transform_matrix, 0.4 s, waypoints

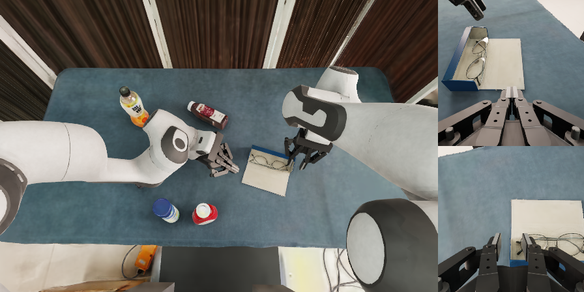R 481 -284 85, -43 14 -89, 30 96 0, 30. L 471 -74 53, -24 -74 -63, -95 31 0, 1. Camera 213 -26 863, 39 0 -92, 1 -100 0
right matrix: -0.851 0.295 -0.433 0.481 0.261 0.955 0.138 -0.284 0.455 0.004 -0.891 0.085; gripper: 0.030
left matrix: -0.195 -0.952 -0.236 0.471 -0.604 0.306 -0.736 -0.074 0.773 -0.001 -0.635 0.053; gripper: 0.001

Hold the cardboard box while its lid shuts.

right matrix: -0.851 0.315 -0.420 0.487 0.281 0.949 0.141 -0.289 0.443 0.002 -0.897 0.077
left matrix: -0.196 -0.953 -0.231 0.471 -0.610 0.303 -0.732 -0.072 0.768 -0.003 -0.641 0.055; gripper: 0.000
